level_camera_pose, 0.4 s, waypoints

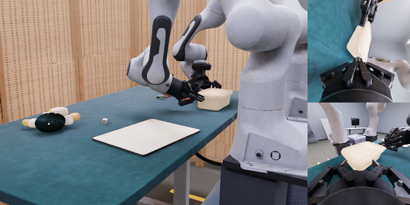R 270 295 1480, 28 35 -89, -95 0 -30, 85. L 194 285 1327, 89 41 20, 40 -91 9, 1. Camera 340, 0 22 97, 100 0 0
R567574620528535411405500470085 L549571582589541520540409509001

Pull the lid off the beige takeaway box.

R567572619525535409405488470085 L550571583589541521540409510000
